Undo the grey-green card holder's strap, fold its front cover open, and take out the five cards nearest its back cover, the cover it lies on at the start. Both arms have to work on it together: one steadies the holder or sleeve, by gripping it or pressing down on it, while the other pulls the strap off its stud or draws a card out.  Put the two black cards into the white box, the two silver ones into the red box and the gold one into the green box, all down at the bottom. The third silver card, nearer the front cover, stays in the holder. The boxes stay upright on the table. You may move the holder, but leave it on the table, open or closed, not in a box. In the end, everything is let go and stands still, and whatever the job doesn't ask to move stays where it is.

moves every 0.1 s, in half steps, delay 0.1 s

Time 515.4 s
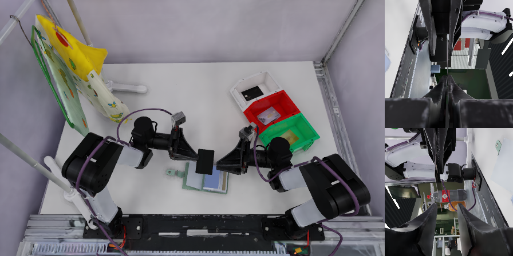C561 R511708328401505515504600496029 L499704333599501484501400500000

R502482499509496503500 L504500494
R501482502509498503500 L504496501
R501486504507500502500 L503494503
R500486506507500502500 L501494504
R500488506 L500494500
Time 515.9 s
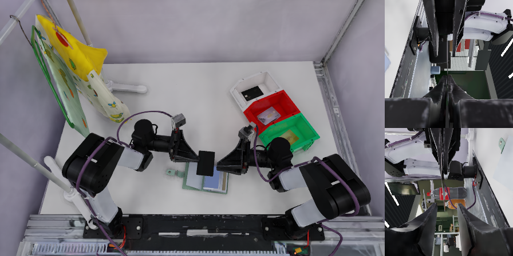C561 R511707327401503512503600498029 L499705332599501486501400501000

R499494504 L500496500
R499498503 L499496498
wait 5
R490502503
R485500505
R479500507
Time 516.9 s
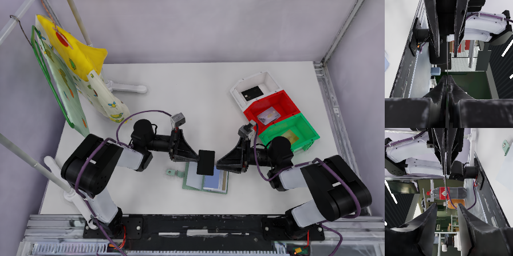C561 R511705327401502512502600501029 L499704332599500487500400500000

R482504504
R482508504
R483510506495504497500
R478510505495504497500
R477512507493504498500
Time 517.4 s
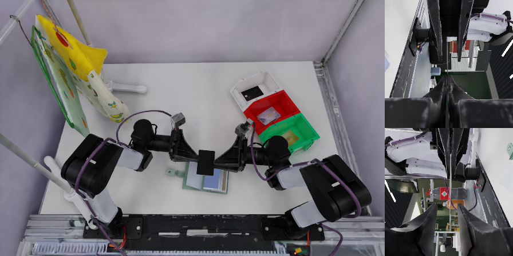C561 R508704327401501511501600503029 L499704332599501487500400500000

R483514507493504498470
R490516507492504496470
R494514506493502498481
R496506506 L500504500
R496506506 L500506500
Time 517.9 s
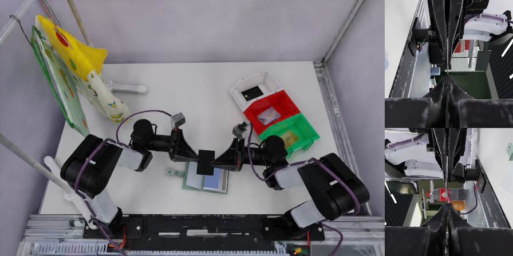C561 R506705327401502511502600501000 L499704332599500487500400500000

R496506506 L500506500
R496506506 L500504500
R496506506 L500504500
R496504506
R497504505
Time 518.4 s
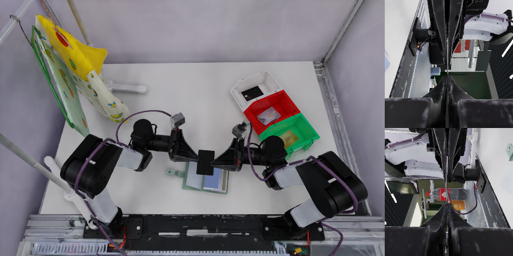C561 R506705328401502511502600501000 L499704332599501487501400500000

R497502505
R497502505
R499502504
R499502504
R499502504
R499500504
R499500504
R499500504
hold
R499500504
hold
R499500504 L502498499502502499526
R499500504 L502498499502502499526
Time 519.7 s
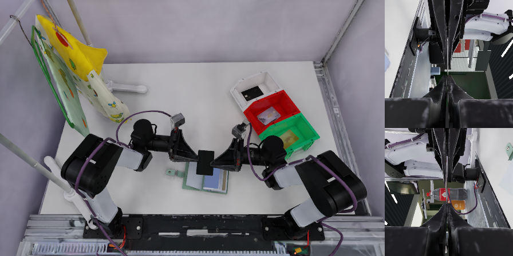C561 R506706328401502511502600500000 L499705332599501487501400501002

L502498499502500499521
R504502492 L498496507
R506502487 L497496509
R506502486 L499496509
R505502488 L500496506
R505502488 L500496506
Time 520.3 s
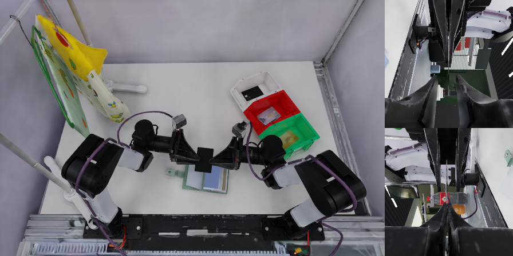C561 R505705330401502515502600500000 L499705331599501485501400501025

R503502491 L500496506
R530496507498504492500 L480496509502498499514
R554490523496510487500 L459496511502498499514
R567484533497514484500 L447496511502498499511
R560484548497516478500 L440494503
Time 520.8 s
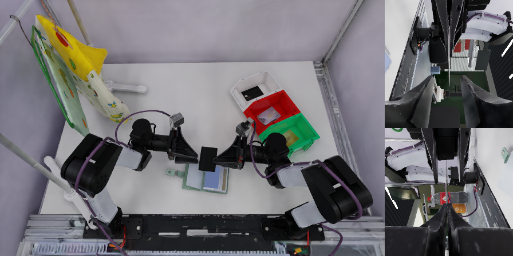C561 R510704331402505517505600498000 L497705334599501488501400500039

R543494562491514471500 L440494490500506500500
R532498565488514470500 L446496484498508501500
R532502567488516468500 L445496484496508501500
R535506569486520464500 L442498483496510501500
R532504565490520468500 L446498484494510500500
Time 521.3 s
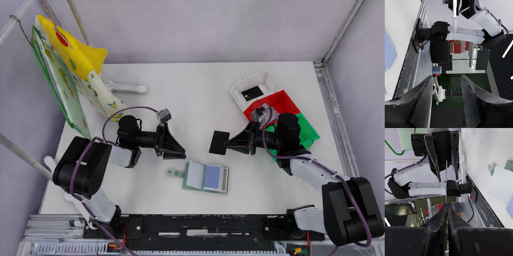C561 R519700344406519527518598493000 L487703336599500490500400498039

R533502571491524465500 L462500481494508500500
R535508577490526463500 L481502479494510500500
R533514571488524464500 L493502477494508500500
R536514579488526464500 L494502481494506502500
R540514579488526462500 L494502483494506502500
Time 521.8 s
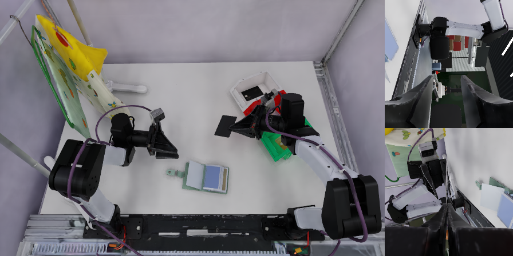C561 R524697357415536538533593485000 L482703336599500488500400498039

R538512574491524465500 L494502483494506502500
R542512579490524463500 L496500487
R545514580492526463500 L497502490
R541514575491524465500 L499504496
R546516578492526463500
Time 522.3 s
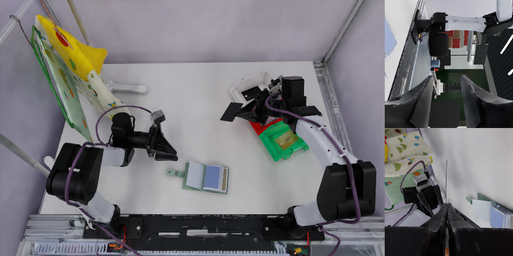C561 R530697372429553546546585474000 L481703334599500486500400501039

R549520579492526461500
R547518575493524465500
R551520580492524463500 L501496502
R555524579492526463500 L501496502
R552522576493524465500 L501496502
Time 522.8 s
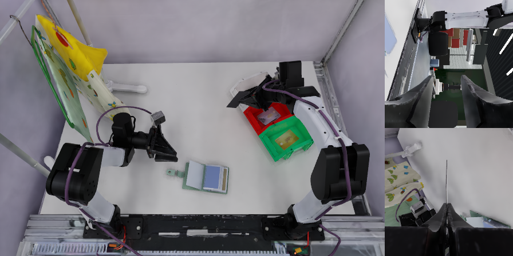C561 R537699386447567552556574462000 L481703334599500485501400502039

R554522577492526463500 L501496502
R559524578492526461500
R555520573492524463500
R556522575490526463500
R556524568490526463500
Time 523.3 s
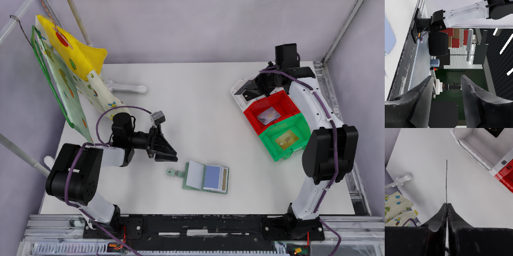C561 R545702401467577555562561451000 L481703334599500485501400501039

R555522566491524465500
R543520543491520473500
R540518533492518475500
R536514526493516477500
R534508533495516478500
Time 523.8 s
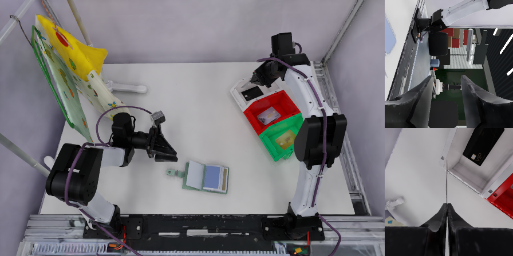C561 R551705411484583554564550442000 L481703334599500485501400501039

R529508531494514481500
R524510524494512483500
R523510518493512485500
R521510514496510487500
R519508515496510487500
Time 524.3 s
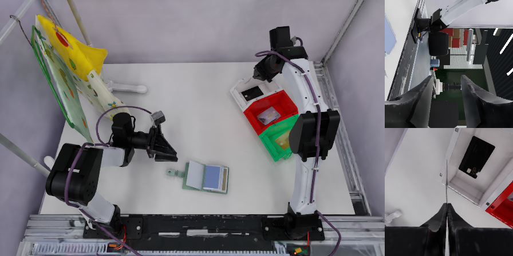C561 R555706416493585553565544437000 L481703334599500485501400501039

R518508515496510487500
R515506514496510489500
R513508508497508490500
R511508501498506492500
R508504499498504492500
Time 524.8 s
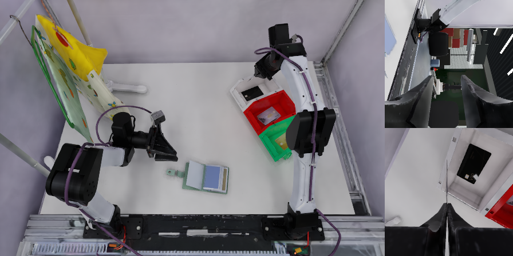C561 R557706419498586551564541435000 L481703334599500485500400501039

R507504502500504494500
R507504502500504494500
R505502503501504496500
hold
hold
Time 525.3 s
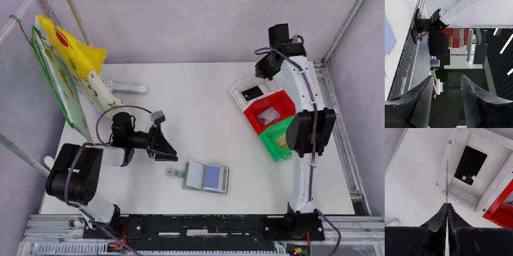C561 R558707418501586551564539434000 L481703334599500485500400501039

R496502501
R496502501
hold
hold
hold
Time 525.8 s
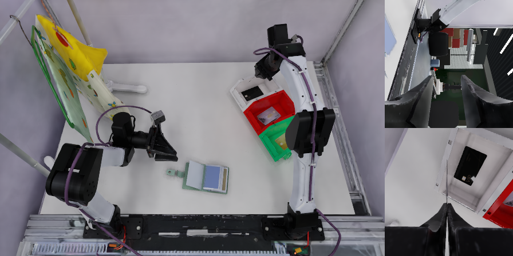C561 R558707418501586551564539433000 L481703334599500485500400501039

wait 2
R501528504
R502558508
R502564508
R503558510
R502532520511500501500
R502532520511500501500
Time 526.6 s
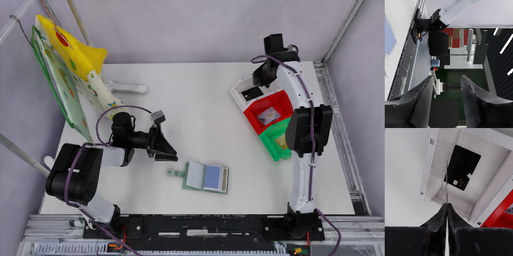C561 R558719418502588547564535432000 L481703334599500485500400501039

R505526515509500501500
R504520513509500501500
R505518509508500499500
R506516506506500500500
R506512504
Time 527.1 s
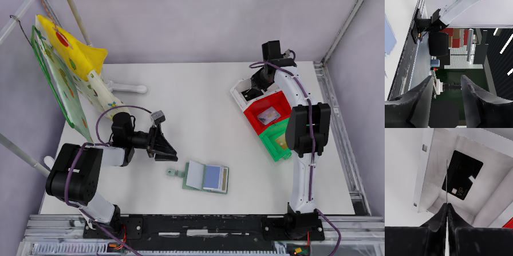C561 R558726419502587549564537432000 L481703334599500485500400501039

R506506506506500500500
R506506504
R507510502
R506510500
R506506500504500499522
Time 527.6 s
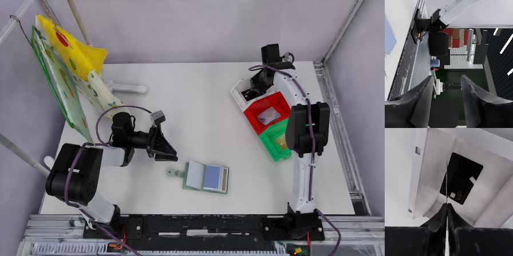C561 R557730420501587550564538433000 L481703334599500485500400501039

R507500502504500499522
R506496500502500499519
R506496500
R508496498
R508496498
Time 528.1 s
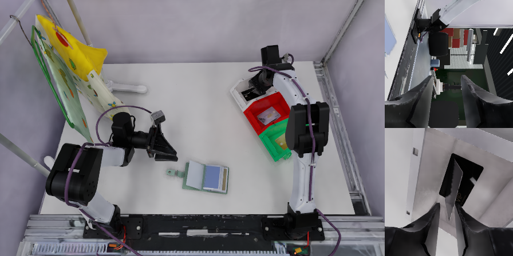C561 R557730420501586550564538433021 L481703334599500485500400501039

R506496498
R506496498
R504494499
R504494499
R502492499
R501490502
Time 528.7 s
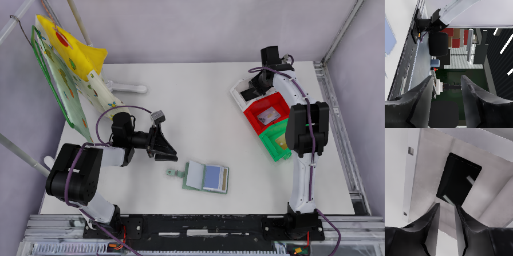C561 R557731420501587550564538433021 L481703334599500485500400501039

R501488502
R501488502
R501488502
R501488502
R501488502
R501488502
R501488502
R501490502
R501492502
hold
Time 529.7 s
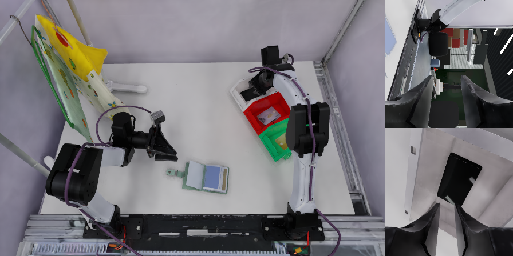C561 R557730420501586550564538433021 L481703334599500485500400501039

hold
hold
R500458494
R500418487
R502380480500500500528
R502358472502500499528
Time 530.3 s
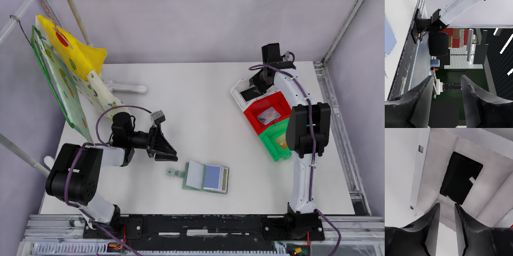C561 R557725420501586551564538433025 L481703334599500485500400501039

R510374440498500501520
R519406408491500499500
R521452401485500499500
R519486414483500499500
R513512437483498499500
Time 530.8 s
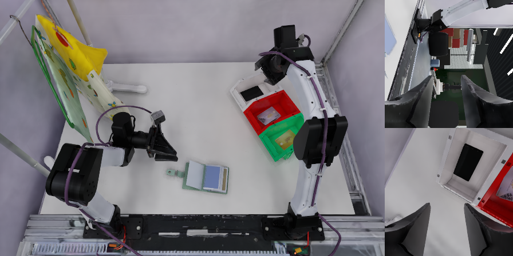C561 R560698411501582557564543436049 L481703334599500485500400501039

R508530453483498499500
R504534461485498500500
R502524466488498502500
R501514470490498503500
R500508475492498502500
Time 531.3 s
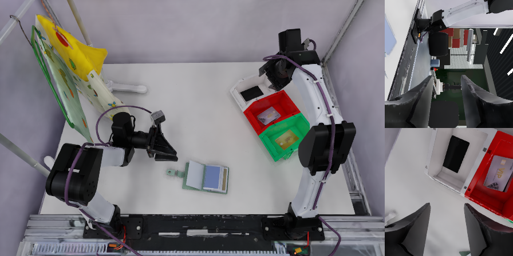C561 R562697404502584554564540434049 L481703334599500485500400501039

R500512473492498502500
R498518473490498501500
R497522478490498501500
R495524485490498501500
R496526487490498501500
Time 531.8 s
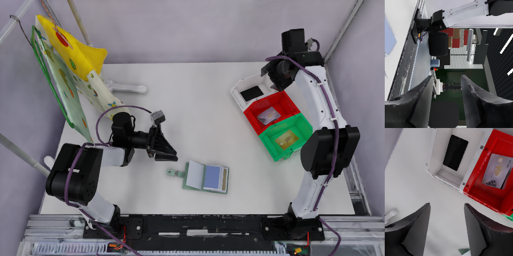C561 R563695402502584555564541435049 L481703334599500485500400501039

R496528487490498501500
R496528487490498501500
R494524489490498503500
R496514493494498502500
R497508499
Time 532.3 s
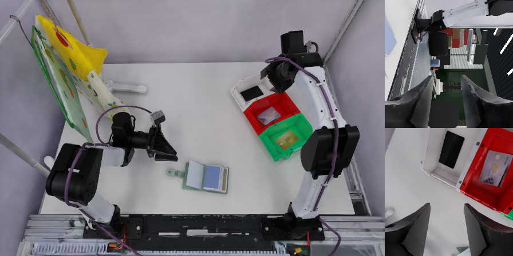C561 R563697400502585552564539434049 L481703334599500485500400501039

R498506501
R498506501
R501506502
R501506502
R501506502
R501506502
R501506502
R501504502
R501504502
R501504502
R501504502
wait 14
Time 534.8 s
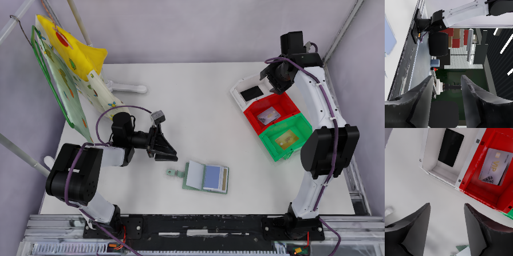C561 R562698400501586551564539434049 L481703334599500485500400501039

hold
hold
hold
hold
hold
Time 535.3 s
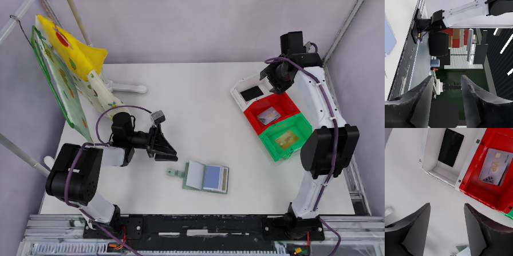C561 R562698400501586551564539434049 L481703334599500485500400501039

done
